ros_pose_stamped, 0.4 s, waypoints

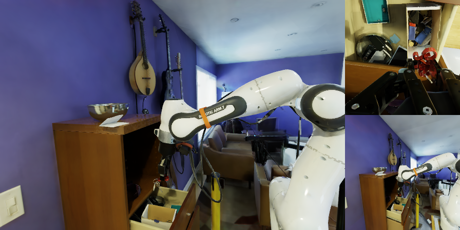R 475 -25 356, 20 0 -98, -19 98 -3, 27. Camera 117 612 715, 42 -90 -12, -91 -42 -4
pose: {position: {x: 0.4746, y: -0.0248, z: 0.3555}, orientation: {x: -0.095, y: 0.991, z: -0.007, w: 0.099}}
gripper: {position: 0.0272}

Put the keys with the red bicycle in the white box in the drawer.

pose: {position: {x: 0.4807, y: -0.0028, z: 0.2962}, orientation: {x: -0.122, y: 0.987, z: 0.011, w: 0.101}}
gripper: {position: 0.0000}
